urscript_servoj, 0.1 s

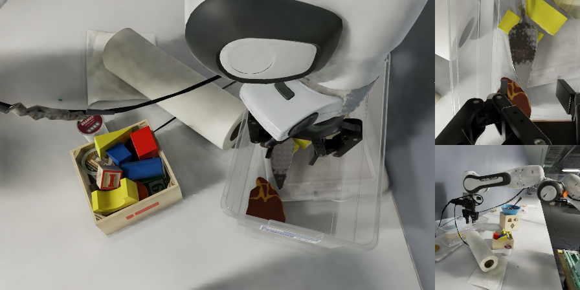R joints 5 54 -10 -48 9 102 102, 782 1 98, -2 1 -100, 97 -25 -2, 58. Camera 659 -220 570, 4 46 -89, 100 -8 0
servoj([0.0828, 0.9432, -0.1726, -0.8431, 0.1534, 1.7783, 1.7831])
rq_move(86)

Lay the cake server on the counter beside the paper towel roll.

servoj([0.0856, 1.0002, -0.1763, -0.8340, 0.1618, 1.8190, 1.8207])
rq_move(88)
